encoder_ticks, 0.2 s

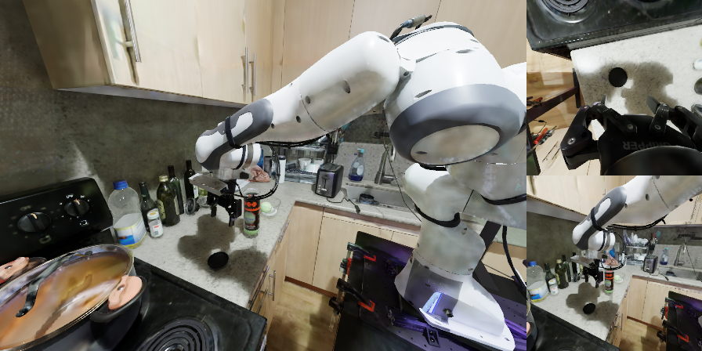R joints 70 47 -65 -105 58 119 71, 619 196 157, 4 15 -99, 100 -1 4, 87. Camera 214 563 523, 50 -80 -33, -84 -54 2
2843,2586,1312,855,2703,3403,2860,87

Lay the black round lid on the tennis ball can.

2850,2643,1337,893,2683,3406,2895,87
